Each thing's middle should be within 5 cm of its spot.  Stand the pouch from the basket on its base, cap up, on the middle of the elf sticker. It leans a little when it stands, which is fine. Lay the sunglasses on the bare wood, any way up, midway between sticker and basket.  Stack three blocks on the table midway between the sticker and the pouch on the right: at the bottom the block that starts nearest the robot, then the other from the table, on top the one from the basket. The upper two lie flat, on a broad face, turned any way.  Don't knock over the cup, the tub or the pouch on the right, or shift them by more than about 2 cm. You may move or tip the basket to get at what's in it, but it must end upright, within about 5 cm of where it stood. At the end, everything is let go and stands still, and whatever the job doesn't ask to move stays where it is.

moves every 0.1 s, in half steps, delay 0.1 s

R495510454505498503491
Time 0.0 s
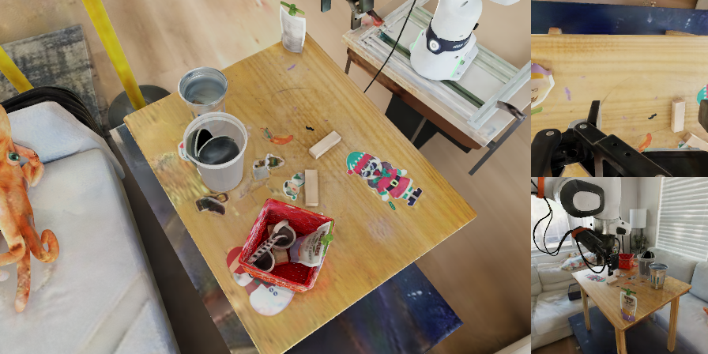C563 R536653415510597479557477421088e633583489

R491522408510496506491
R487532363514496509483
R479538341518496508491
R473550338521496510482
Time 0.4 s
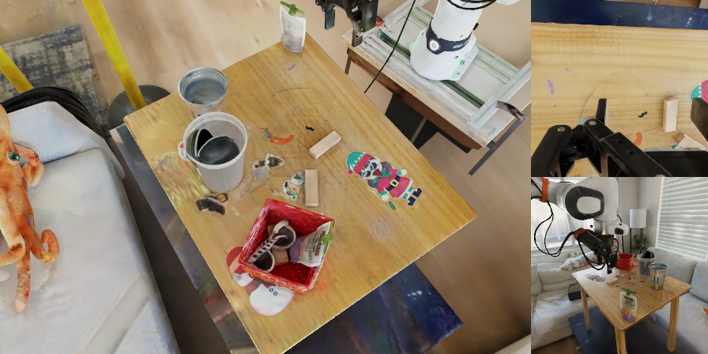C563 R537656404509598483559481422073e629583484

R464558344519496510491
R462572353519496510486
R462582361519496510494
R465580383517496510491
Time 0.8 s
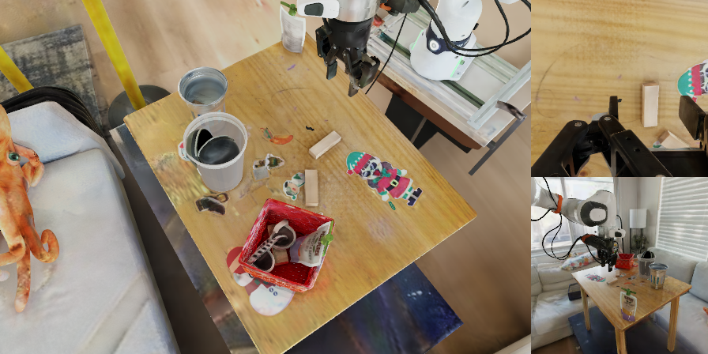C563 R535666382506600492562490422056e618583470

R469576401512498509500
R473558426510500508495
R475542444506500507500
R479522462504502507500
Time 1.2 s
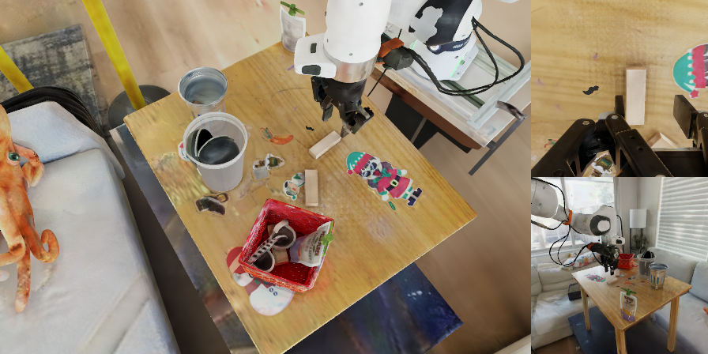C563 R534677369503600498564497424050e610586459

R482510473501502506500
R486500483501502506500
R487496487
R489494488
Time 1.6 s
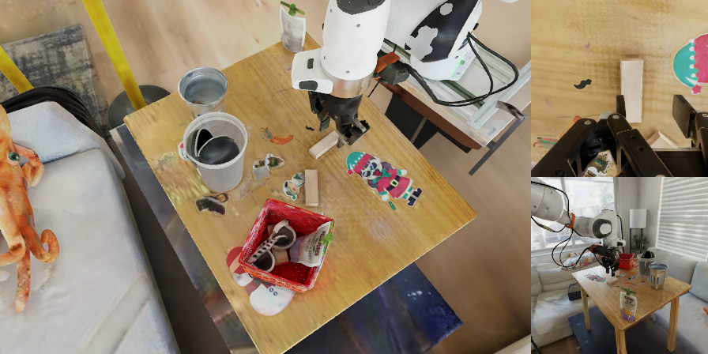C563 R532681365503600500565498424048e607588455

R489494490
R491494490
R492496492
R494496491
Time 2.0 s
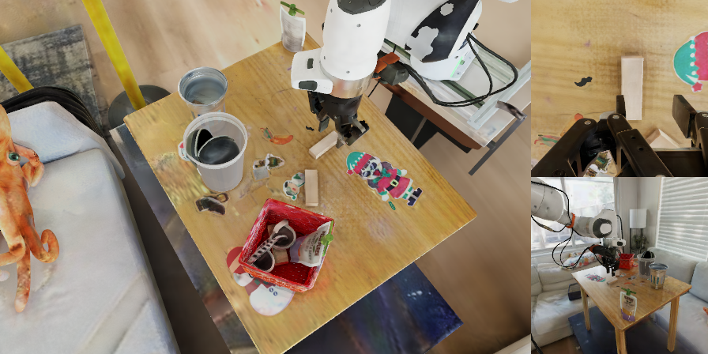C563 R532681365502600500564499424048e607588455

R494498493
R497500497
hold
hold
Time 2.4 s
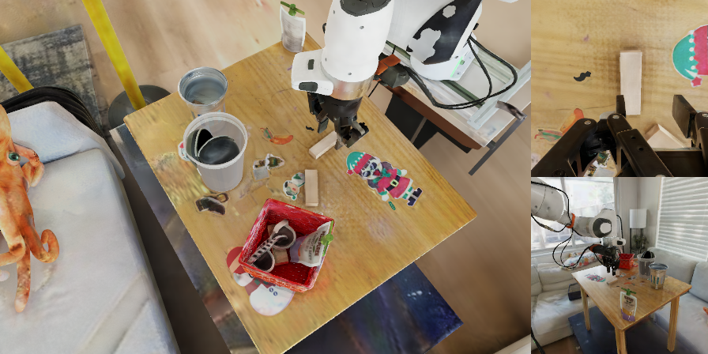C563 R531681364500600500564500423048e606588454

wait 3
R496516511
R494530518500498500500
R493540522
R494542526500496500500
R495538524
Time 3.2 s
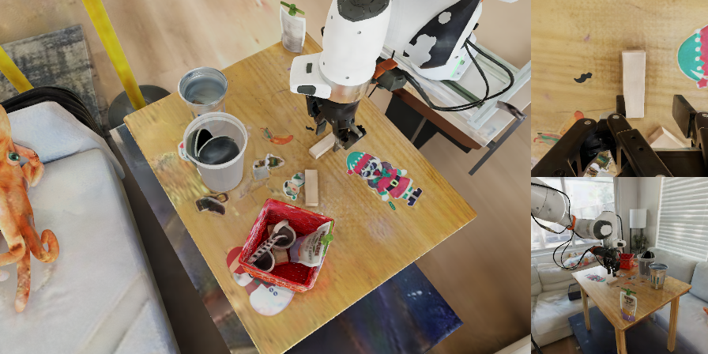C563 R530684364500600500564500423048e606588454

R498532519
R500528516
R499526515
R499524515
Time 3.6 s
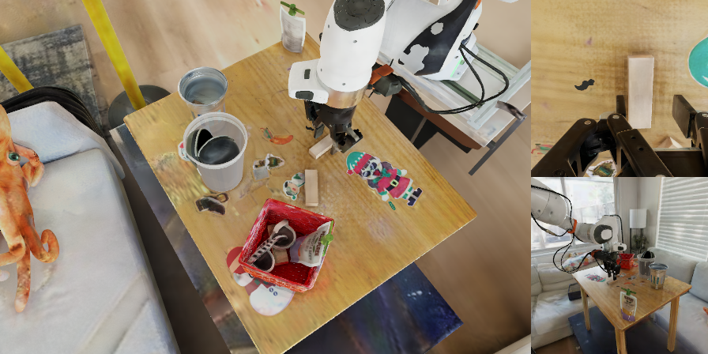C563 R530688365500600501564501423048e605589453

R499524515
R499522515
R499516515
R497512515
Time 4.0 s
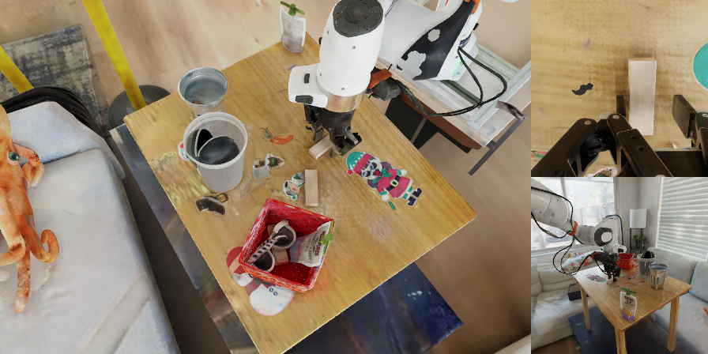C563 R530691365500600501564501423048e605589453

R497508515
R497506515
R499504515500494498460
R499504515500494498460
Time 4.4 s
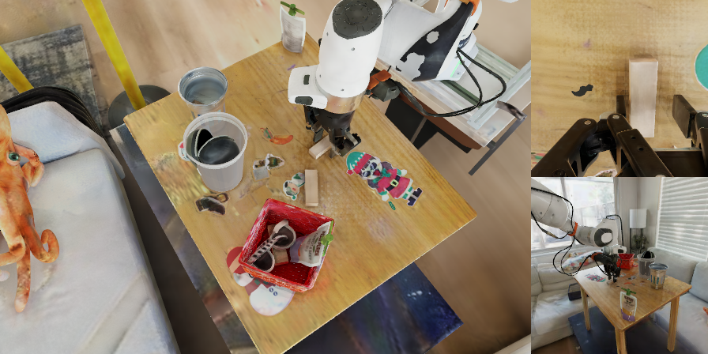C563 R530692365500600501564501423047e605589453

R499504513500496498460
R502502510500498498464
R503500505498498500473
R507498503498500500477
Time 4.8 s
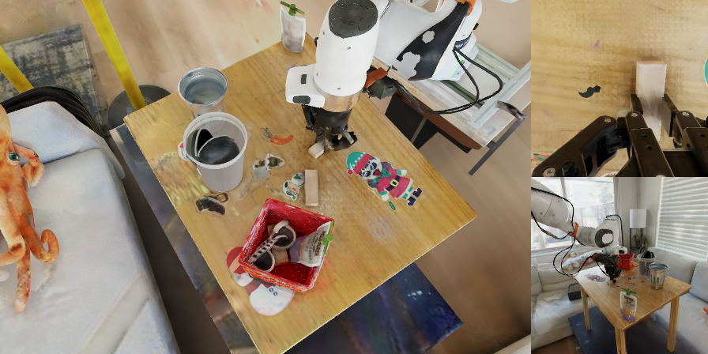C563 R529692367500600501565501424023e604589453

R507498503498500500477
R507498503500500498477
R506500501
R504500499
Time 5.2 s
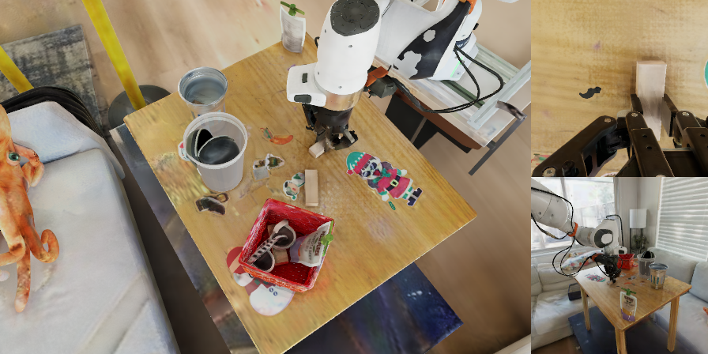C563 R529692367500600500566501425023e605589453

hold
hold
hold
hold
hold
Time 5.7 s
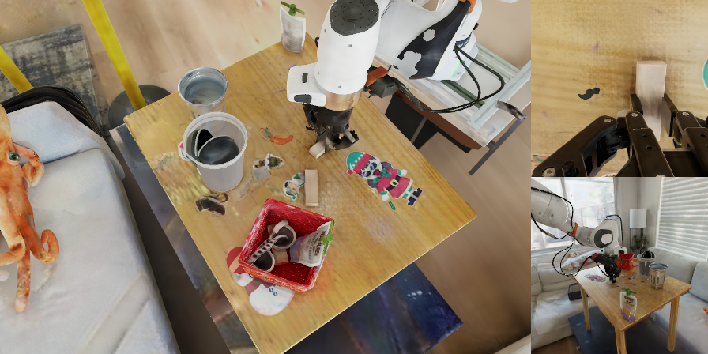C563 R530692367500600500566500425023e605589454

hold
R502458508
R503416514502496500490
R508414541500488500490
R509424566499482502490
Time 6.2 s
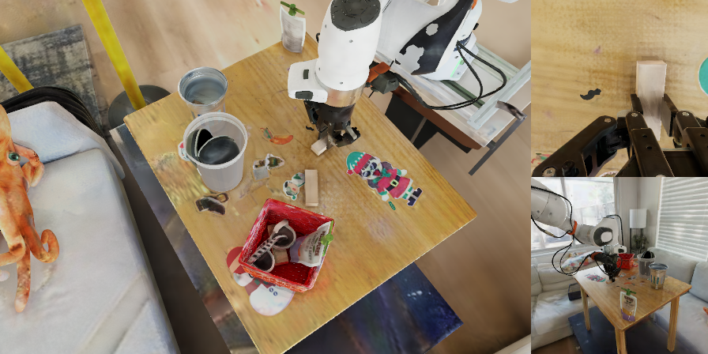C563 R531688368501600501567500425023e606588455

R513450581500478502490
R518476596500476500490
R522490602500474500490
R523496599500474500490
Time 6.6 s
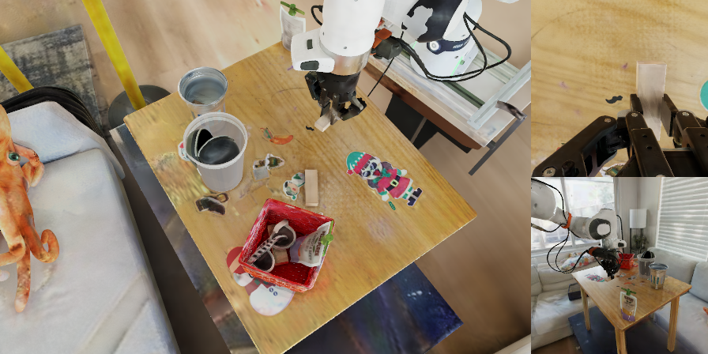C563 R532681379501600500574500433023e612585463

R520512588499478502490
R519522572499480502490
R513530555497484505490
R506524534497490505490
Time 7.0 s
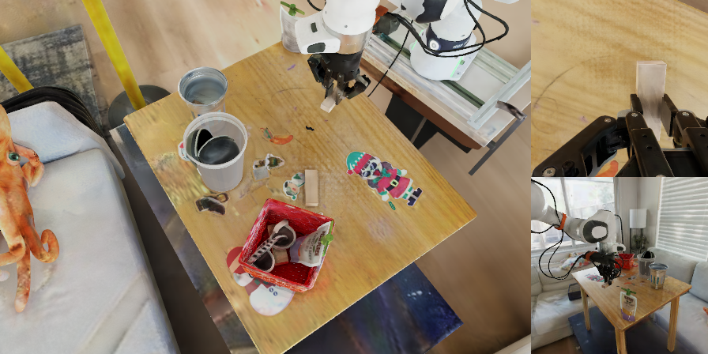C563 R535683391503600502581499442023e617583470

R498526517497494505490
R493524506497496507490
R490522500497498507490
R487520497497498507490
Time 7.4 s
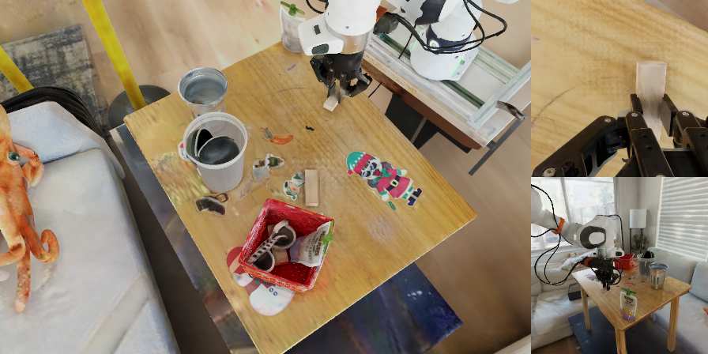C563 R537688395503600501583498445023e619583472

R485518497497500507490
R485518495497500507490
R483518496
R482520494
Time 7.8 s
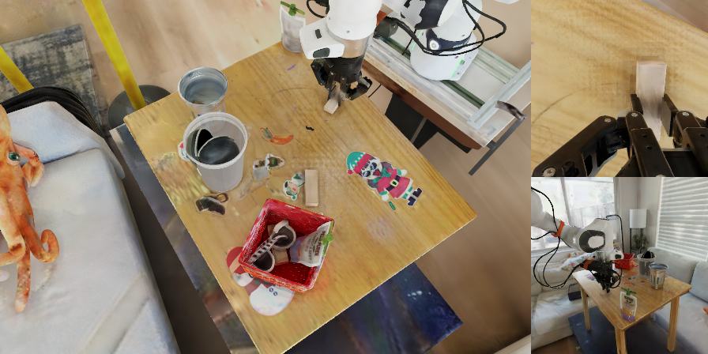C563 R537691395502600501584498445023e619583472

R482514494
R480510492
R480504492
R480502492
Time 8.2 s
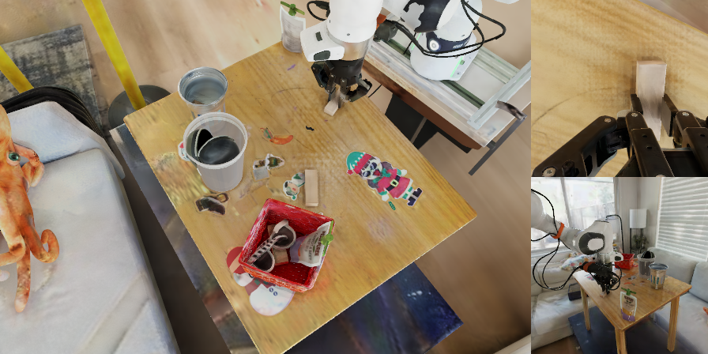C563 R538692396502600501584499445023e619583472

R480502492
R480502492
R482502494
R487502497
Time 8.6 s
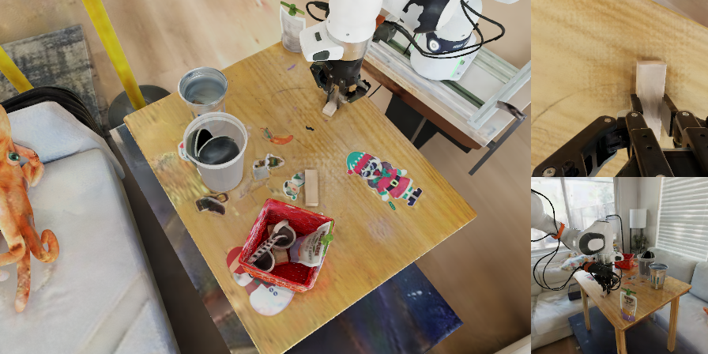C563 R537692395501600500583499445023e619583472

R489502498
R492502500
R494502499
R496502499
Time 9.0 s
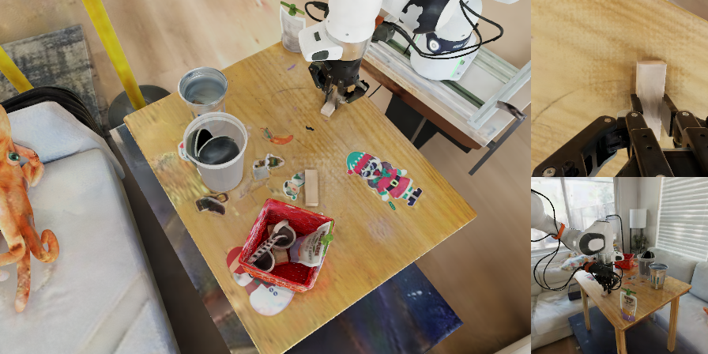C563 R536692395500600500584500445023e618583471

hold
hold
hold
hold
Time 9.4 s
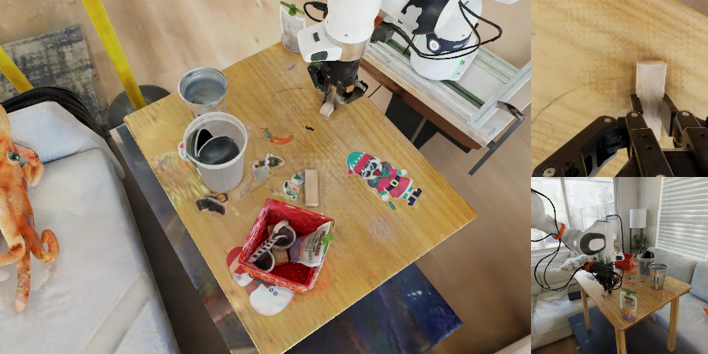C563 R535692395500600500584500445023e618583471

R500502502501500498523
R502502501501500498523
R502502501501500498523
R502498501500500500516
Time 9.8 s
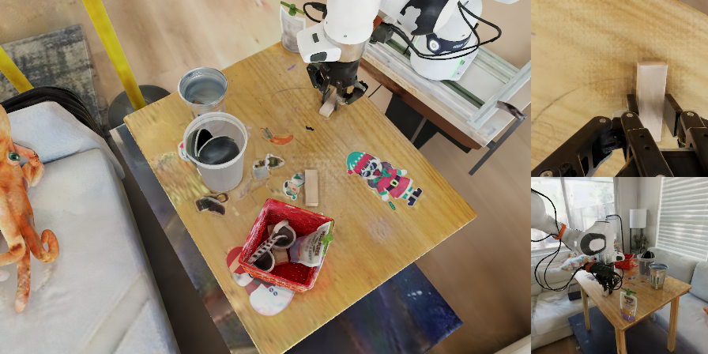C563 R535693395500600500584500445034e618583471

R502492500500500500508
R504492499
R504492499
R504492501
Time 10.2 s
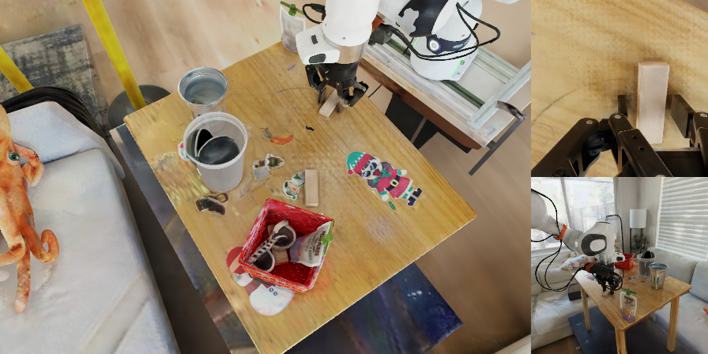C563 R535694395500600501584500445046e617583470

R504494501
R507496503
R507496503
R507496503
R507458503
R504420501
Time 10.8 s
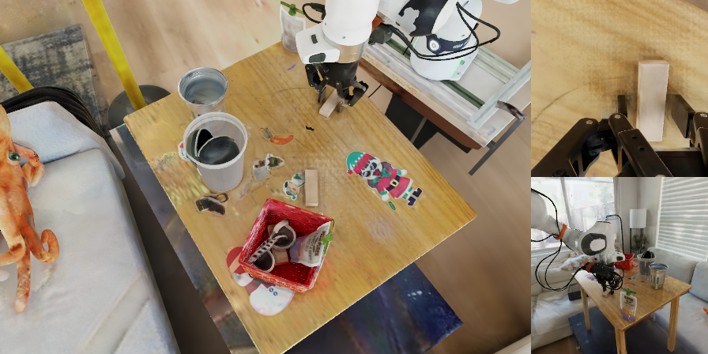C563 R535693395500600501584500445046e617583470

R494406466498490500500
R484410432498480500500
R474446389500466500500
R465480360501458498500
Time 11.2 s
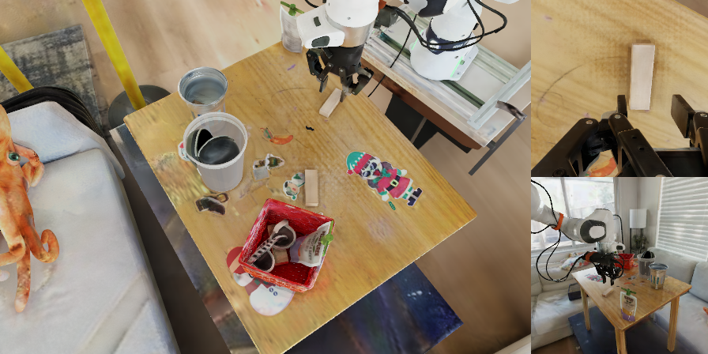C563 R534679391499600500586501449046e618583471

R457510340501454498500
R449524331503452495500
R444528328503452495500
R444524328503450495500
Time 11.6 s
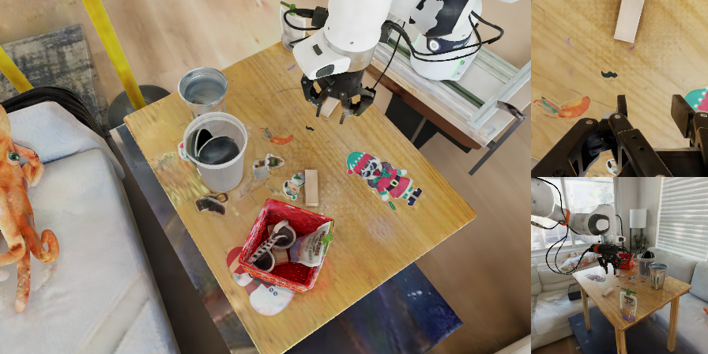C563 R530676371498600500595502468046e610586460

R447520344501456496500
R451516361501460496500
R460514390501470498500
R466512414501476498500
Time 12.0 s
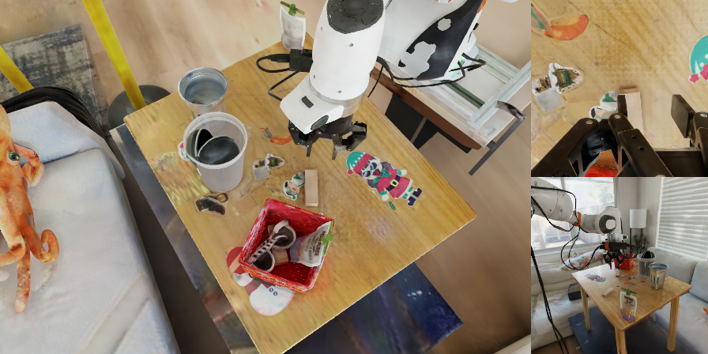C563 R525678351499600500599501488046e600594445

R473512438501482498500
R481512455500486498500
R486512468500490500500
R491512478500492500500
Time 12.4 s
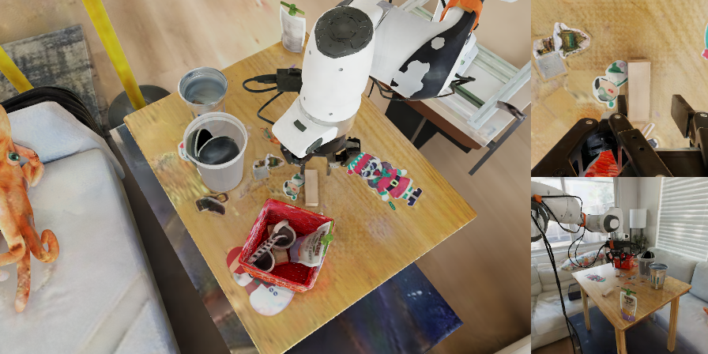C563 R522678344500600500600500495046e595599439

R494510485502494500500
R497512486
R497512488
R497514486
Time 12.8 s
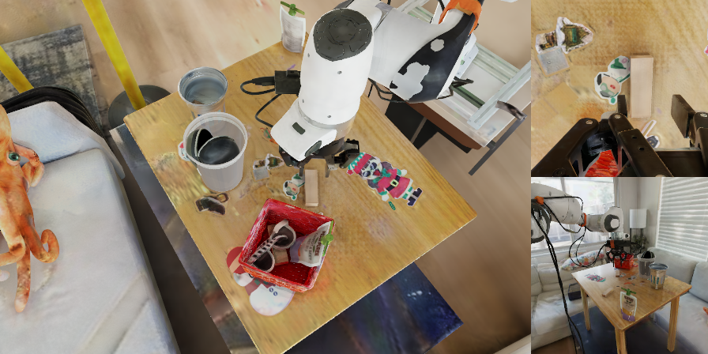C563 R521678342500600500600500496046e594600438

R495512489
R496510493
R497504497
hold
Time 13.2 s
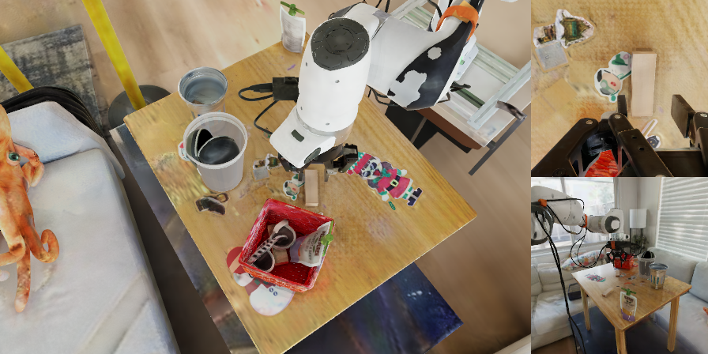C563 R521679341500600501600500498046e593601436

R500496502
R500496502
hold
hold
